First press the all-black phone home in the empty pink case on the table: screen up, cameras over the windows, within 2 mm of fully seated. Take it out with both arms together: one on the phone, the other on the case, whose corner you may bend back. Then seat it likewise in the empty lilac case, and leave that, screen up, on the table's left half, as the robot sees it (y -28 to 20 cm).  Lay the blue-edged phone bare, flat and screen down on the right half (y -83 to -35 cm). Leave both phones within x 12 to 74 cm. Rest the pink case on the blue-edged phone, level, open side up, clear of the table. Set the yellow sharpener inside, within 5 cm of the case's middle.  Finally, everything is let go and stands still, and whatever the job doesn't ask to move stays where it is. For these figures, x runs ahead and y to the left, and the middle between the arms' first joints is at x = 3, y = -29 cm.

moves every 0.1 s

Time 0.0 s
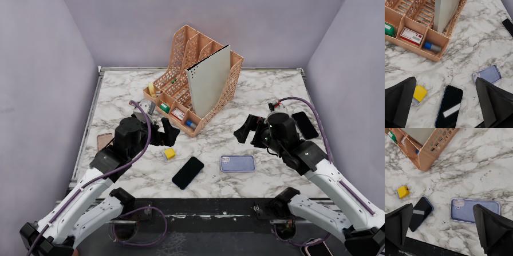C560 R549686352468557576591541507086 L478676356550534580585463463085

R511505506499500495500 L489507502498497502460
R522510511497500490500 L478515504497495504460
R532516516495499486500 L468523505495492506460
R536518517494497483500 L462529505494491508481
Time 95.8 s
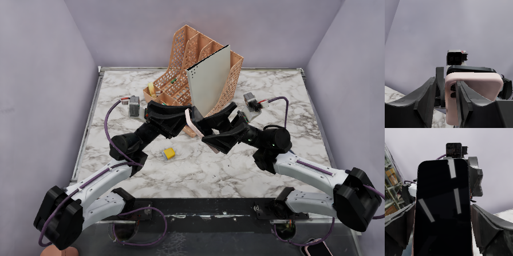C560 R506641332413451509488538592075 L497633344571439535511460409026

R502496500 L498499499
R502496500
R502497501
R502497501
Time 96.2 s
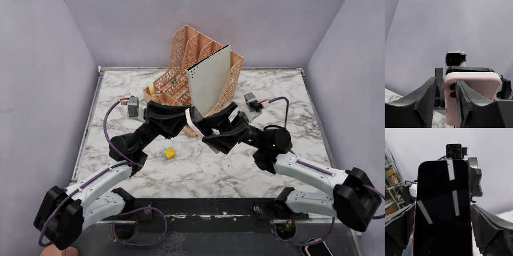C560 R506640331414450509488537592075 L497632344571438534510462408026

R501498501 L501502500
R501499502 L501502500
R501499502 L501502501
R501499502 L501502501
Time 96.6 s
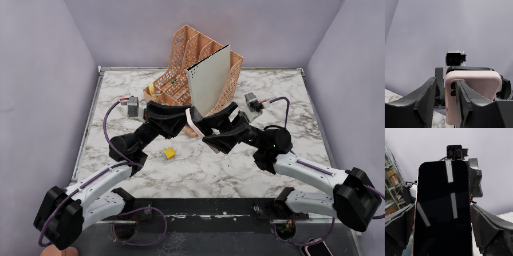C560 R506640331414449509488537592075 L497632344571437533510462408026

L501503501
L501503501
L501503501
L500503502
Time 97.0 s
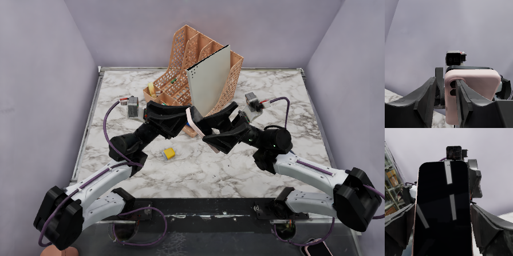C560 R506640331414449509488537592075 L497632344571437533510462408026

L501503501
L491508498
L482514493
R505510495501499495490 L482521486500502506500
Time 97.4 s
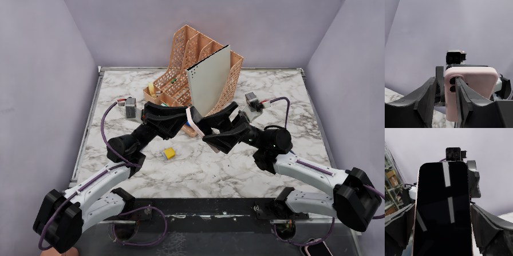C560 R506640331414449510488537592075 L494633343571438534511462408026

R509519490502497490490 L487526480499505510500
R515530483503494484490 L498529475499509516500
R520536477506492479490 L506537476496510522500
R515531478507492482490 L508537486493508520500
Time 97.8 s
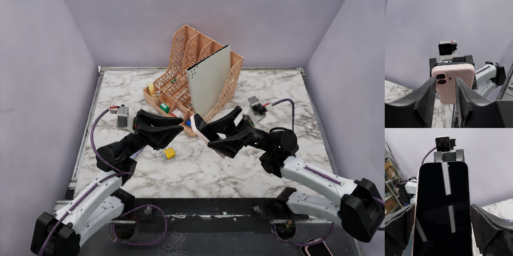C560 R511646329409459508490538592075 L491636334579444527509467406026

R513538478507490479490 L513546490491508523540
R512546480506489476490 L515552493491508525540
R509542485504491479490 L514546498492506521540
R511545486504491478490 L516544496494507521521
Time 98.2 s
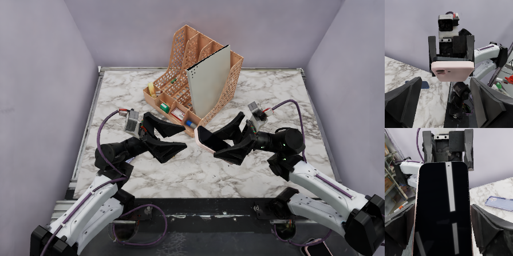C560 R515654325403475502492536593075 L493646330589462523509464407073

R511549486504490476490 L518541494497508521516
R509542488503491480490 L516531494499507517507
R510544492504491479490 L515531496500509517500
R510542493505490478490 L514534501501509518500
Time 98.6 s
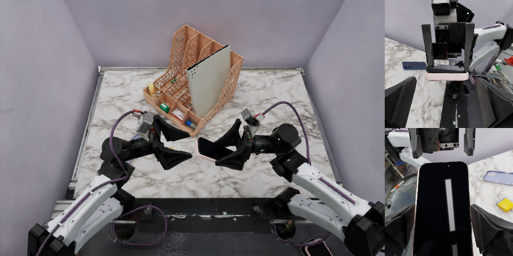C560 R517667324400495498496538592075 L498655328596478517508463407084

R509532494505491482490 L512529502500508515500
R508533498505490481490 L511534505500509516500
R507538500504489480490 L509536506501511516500
R506534500503490483490 L507531507502510514500
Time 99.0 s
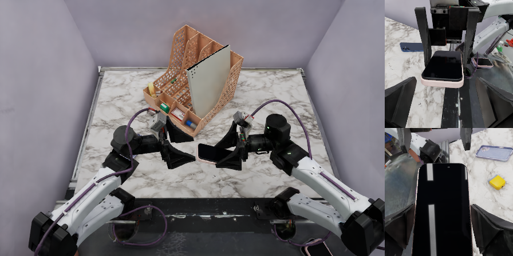C560 R518678327401515495501537593075 L502665330599494509506461408084

R506533502503490484490 L508534509503511514500
R505532502503491485490 L507539512503510513500
R503528506503491485490 L507539513504511513500
R502529510503492485490 L508540516504511512500
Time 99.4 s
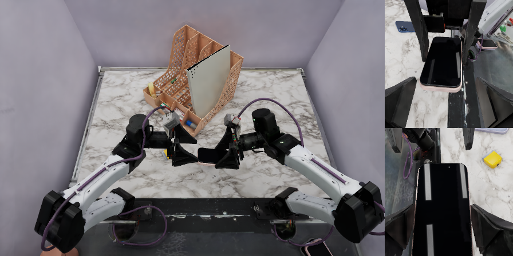C560 R519690330406533492505537593075 L505678334600509500503459409084

R502529510503492485490 L508540517505512512500
R502527510503493486490 L508539516505512510500
R502516504502493491490 L505527511505509507500
R501511503502493493490 L504523508505508505500
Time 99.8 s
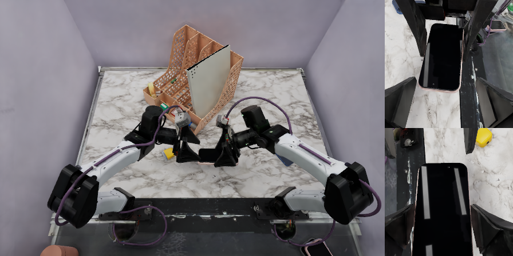C560 R520701336413548491510535593075 L508690339597521491501460409084

R499506501501493495490 L504518507505508504500
R497505502501493496490 L505517508504508504500
R496505501500493497490 L505518507503507504500
R496503498499493498490 L504516504502507503500
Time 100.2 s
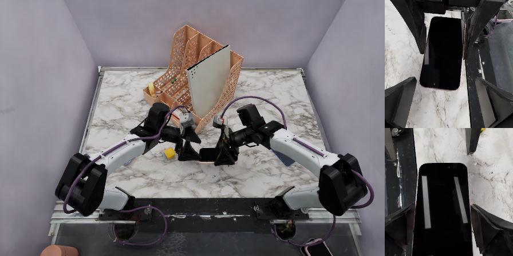C560 R521706339417556491512533593075 L509695342596526488499462408084

R495499496499493499490 L503511502502506502500
R495495494499494501490 L505507500502505500500
R495491492499494503490 L506505497502504499500
R495490492499494504490 L508504496501504499500
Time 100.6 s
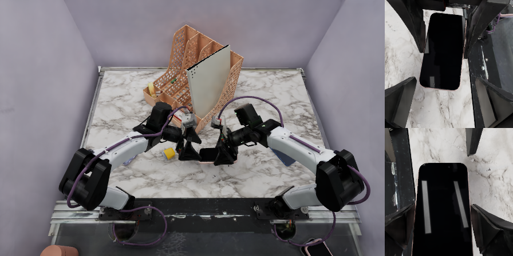C560 R521708340419558491513532594075 L510698343595528486498462407084

R495489492498494504490 L510505496501503498500
R495489491498494505490 L510506497501503498500
R495490492498494505490 L507504499
R495492491498495504490 L504505500
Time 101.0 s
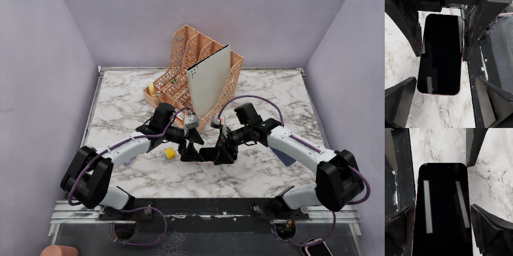C560 R521706339419558490511532594075 L512698342595527484495464407084

R496494492497496504490 L502505500
R497495494498497503490 L502505499
R498497497498498502490 L502505499
R499498499 L502505499
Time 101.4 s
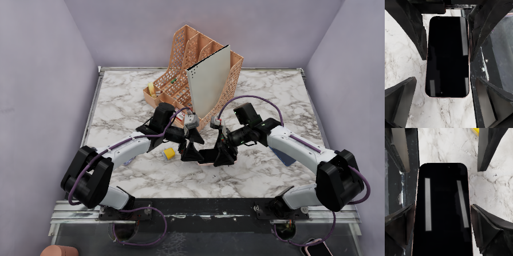C560 R520705337418556486507534594075 L512698342595527484495464407084

L501505498
L500505497
L500503497
hold
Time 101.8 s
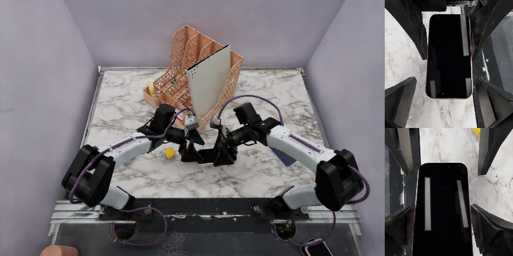C560 R519705337418555485506534594075 L512699342595527484495464407084

hold
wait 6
L499502498
L498504497499500499500
L498506495499500498500
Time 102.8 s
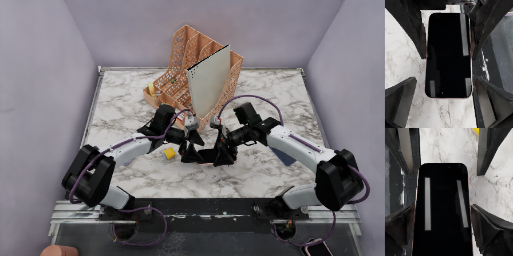C560 R519705337418555485506534594075 L512700341595527484495463407084

L498505495500501496500
L499501498501501496500
L501496500502501496500
L501495502502500497500
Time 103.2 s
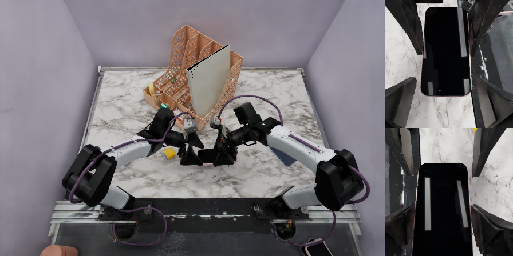C560 R519705337418555485506534594075 L512702340595525483494462408084

L500496502
L499497501
L500497501
L500497501
